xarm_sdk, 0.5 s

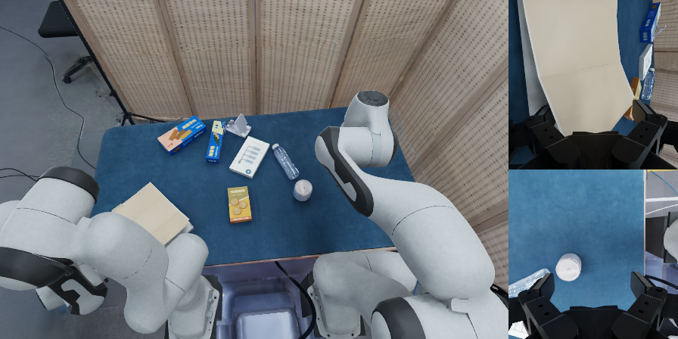R 324 -252 293, -4 0 -100, -100 2 4, 85. L 169 431 57, 59 -62 -52, 38 -35 86, 85. Camera -128 35 1112, 50 -1 -87, -3 -100 0
right.set_servo_cartesian([324.1, -252.3, 293.1, 177.6, -0.1, -91.4])
right.set_gripper_position(850)
left.set_servo_cartesian([169.4, 431.2, 57.4, 121.0, 1.8, 44.7])
left.set_gripper_position(849)

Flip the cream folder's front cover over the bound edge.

left.set_servo_cartesian([226.3, 481.7, 75.2, 118.7, 12.3, 49.6])
left.set_gripper_position(850)
